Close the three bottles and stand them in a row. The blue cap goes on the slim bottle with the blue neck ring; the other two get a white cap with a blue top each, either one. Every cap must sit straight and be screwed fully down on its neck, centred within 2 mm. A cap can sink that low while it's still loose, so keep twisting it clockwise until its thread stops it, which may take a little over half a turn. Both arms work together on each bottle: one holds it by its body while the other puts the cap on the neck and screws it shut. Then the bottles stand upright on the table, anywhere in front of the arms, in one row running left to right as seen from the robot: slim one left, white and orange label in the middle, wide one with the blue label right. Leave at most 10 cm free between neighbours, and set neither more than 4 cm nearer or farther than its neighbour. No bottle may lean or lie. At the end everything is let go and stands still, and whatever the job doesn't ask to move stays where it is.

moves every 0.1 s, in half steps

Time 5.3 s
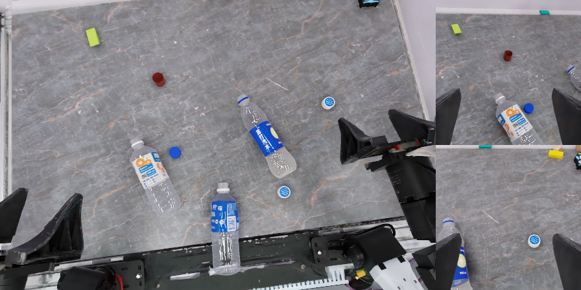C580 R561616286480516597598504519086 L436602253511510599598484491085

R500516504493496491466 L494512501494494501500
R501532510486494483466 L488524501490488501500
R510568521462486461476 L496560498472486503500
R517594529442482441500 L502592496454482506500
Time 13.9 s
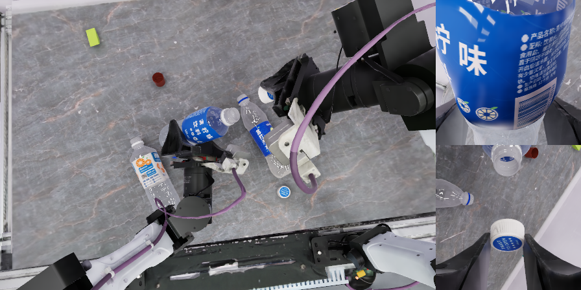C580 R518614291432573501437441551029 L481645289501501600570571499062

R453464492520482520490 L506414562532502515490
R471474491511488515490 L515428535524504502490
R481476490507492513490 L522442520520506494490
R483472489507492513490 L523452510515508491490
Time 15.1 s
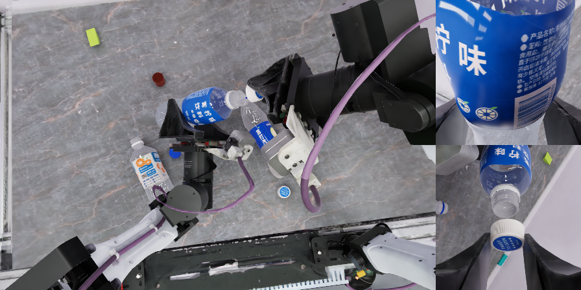C580 R512609290425566502440431540029 L482634297502487599566574509062

R500506504
R500506504 L502504500
R500506504 L502506500
R500506504 L502506500
R500506504 L500504500
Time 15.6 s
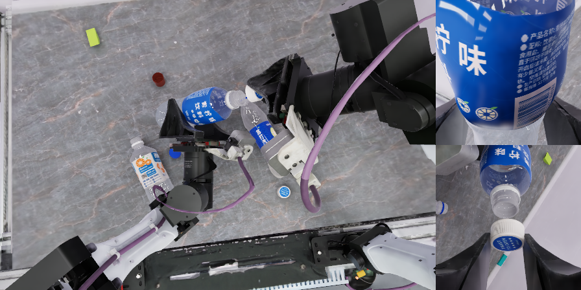C580 R512609290425567502439431540029 L482634297502487599566574509062

R500506502
hold
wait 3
R502498502
R502500502502502502490
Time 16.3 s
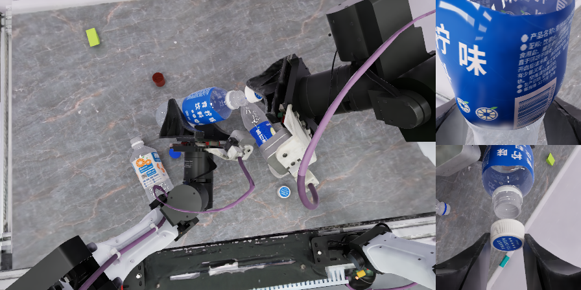C580 R511610290426567501439432541029 L482634297502487599566574509062

R498506502
R494512503502504502490
R486520503
R480526502
R480522502
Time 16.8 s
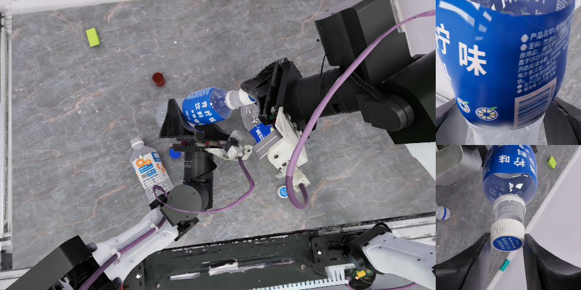C580 R509613290426567500439432540029 L482634297502487599566575508062

R482520504502506502490
R484518503502506502490
R486516505502506502490
R486512505
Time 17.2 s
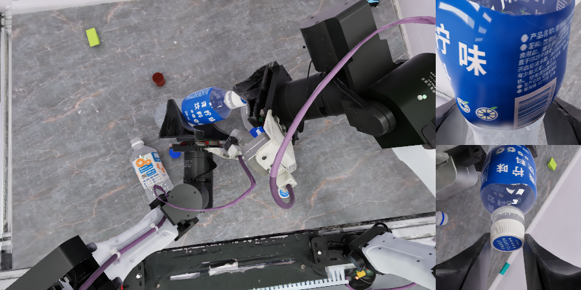C580 R506615290426567500439432541029 L481635297501488599565575509062

R486512501 L504494500
R488512499 L504494500
R488512495 L506494499
R489514495480516502490 L508494499
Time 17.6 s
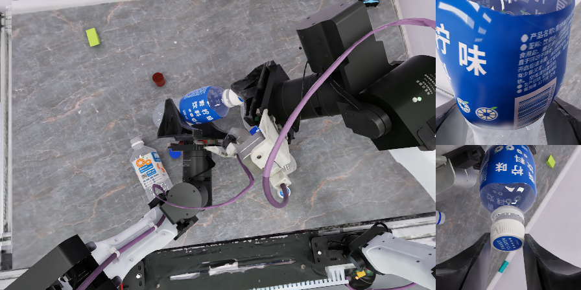C580 R505615291426567503440432541029 L480635297499488599565575509062

R489514493464530501490 L508494499
R489514493438552504490 L510494499
R487514491416570504490 L508494499
R485516493408576504490 L508494499
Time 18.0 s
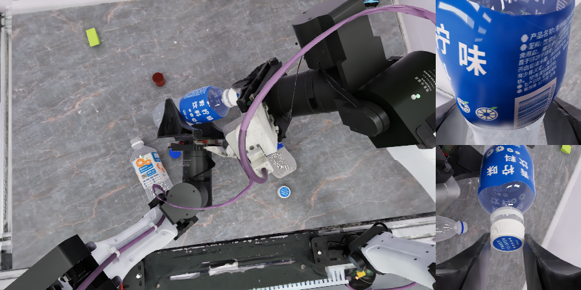C580 R505615290426567504453444569029 L480635297499488599565575509062

R488516495406576502490 L508496499
R489516495432554502490 L508496499
R491514493454534502490 L506496499
R493514493474518502490 L506498499
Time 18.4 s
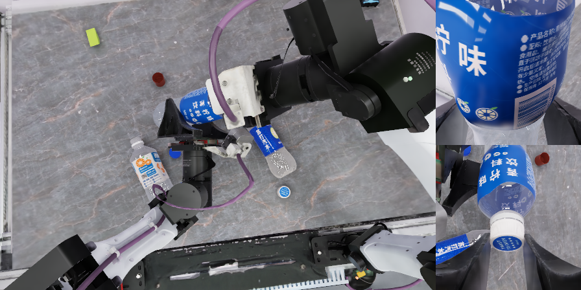C580 R504615290426567503474466590029 L481635297500488599565575509062

R493514495484508501490 L506498497
R493512495488504501490 L504498498
R493512495490502501490 L504498498
R494512497492500501490
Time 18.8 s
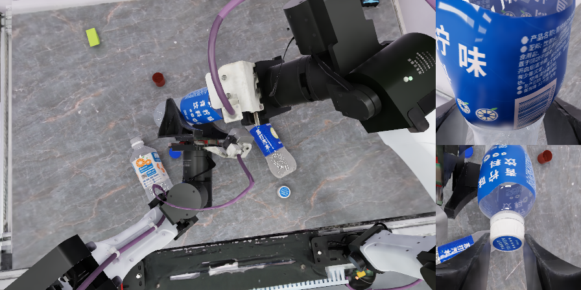C580 R504615290426567504478470593029 L481635297500488599565575509062

R494512497492500501490
R494512497494498501490
R494512497
R494512497
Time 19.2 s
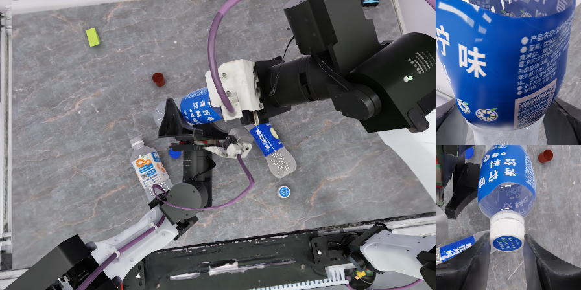C580 R504615290426567504479471593029 L481635297500488599565575509062

R492512497
R494512497
R500506498470518503490
R506500497446542503490
R504500498436550504490
R504500498440548503490
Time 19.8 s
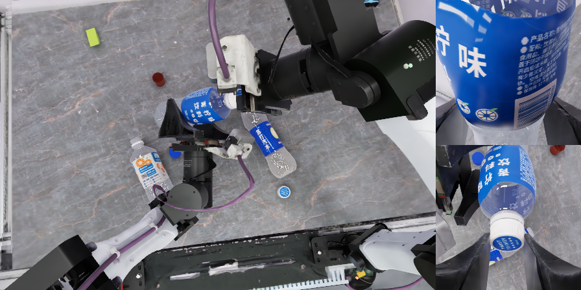C580 R504615290426567502495491599029 L481635297501488599565575509062

R502500498448544503490
R502502498450540503490
R500502500452540502490 L496500502
R500502500452540502490 L496500502
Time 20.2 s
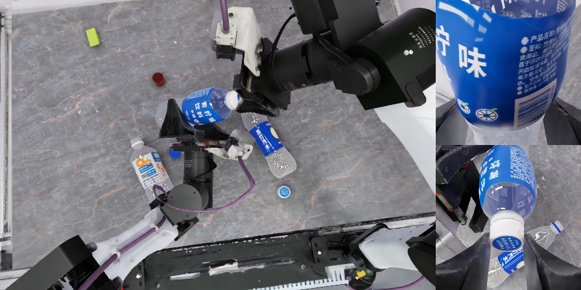C580 R504614290426567502516514598029 L482635297502487599566575508062

R500502500452538502490 L494500503
R500502500454538502490 L494500501
R500502500454538502490 L494500501
R498502500454538502490 L494500501
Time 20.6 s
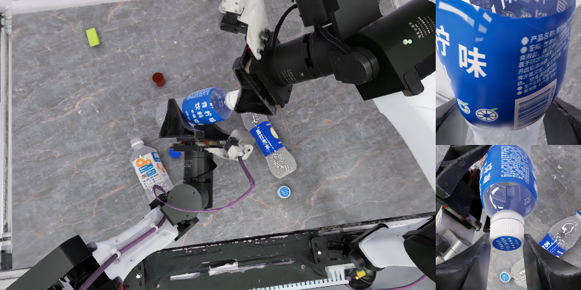C580 R504614290426567502534534588029 L482634297502487599566575508062

R498502500452540502490 L494500501
R498502500452540502490 L496500500
R500502500452540502490 L496500500
R498502500450540503490 L496500500
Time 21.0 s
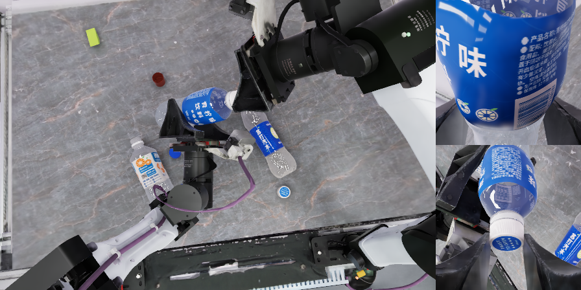C580 R504614290426567503549551571029 L482634297502487599566575509062

R498500500450540503490 L496500500
R498500500450540503490
R500500500450542503490
R500500498450542503490
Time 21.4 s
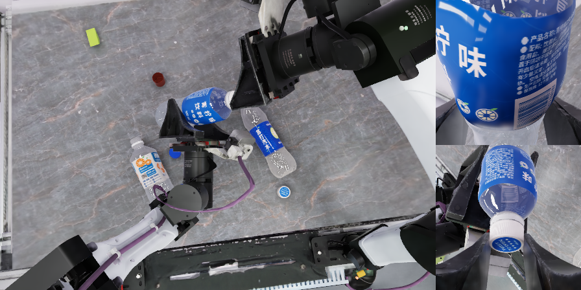C580 R504614291426567502559563550029 L482634297502487599566575509062

R500500498460534504490
R502502498470524503490
R502502498480516502490 L496502500
R502502498486510503490
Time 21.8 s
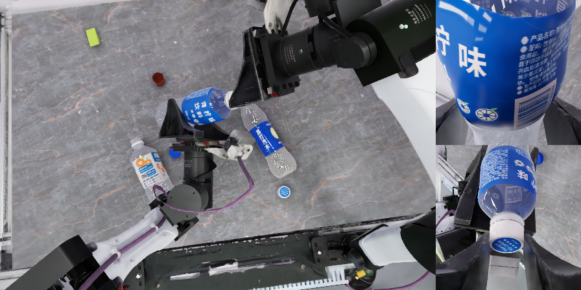C580 R504614291426567502563568536030 L482634297502487599566574509062

R502502498488506503490
R502502498490504503490
R502500498494502503490
hold
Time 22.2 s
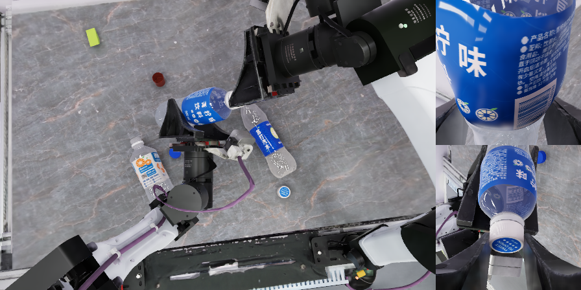C580 R504614291426567502564570532030 L482634297502487599566575509062

hold
hold
hold
hold
hold
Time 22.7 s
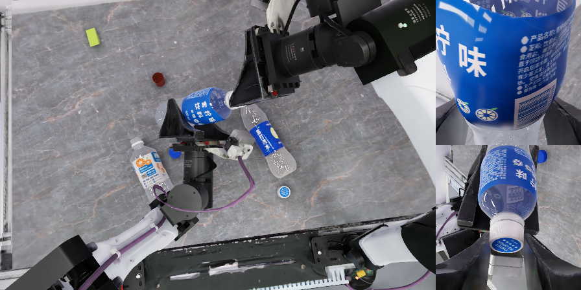C580 R504614291425567501564571531030 L482634297502487599566575509062

R500498496500500500514
R500498496500500500513
R500498496502498500511
R502498502506498497500 L498506500
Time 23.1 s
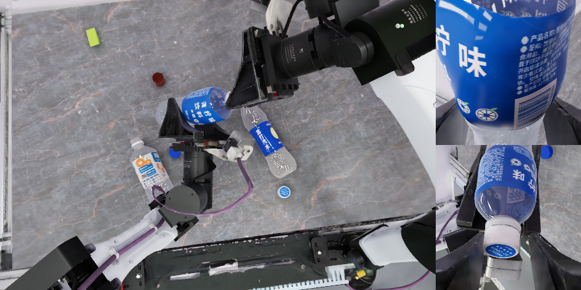C580 R503614290424566499563573528041 L482633297503485599567573509062

R505498506510500497500 L496512500494498505490
R505498508510500497500 L496516500494496505490
R514494503510498495500 L496514502494496505490
R526492498507496493500 L498514500494498505490
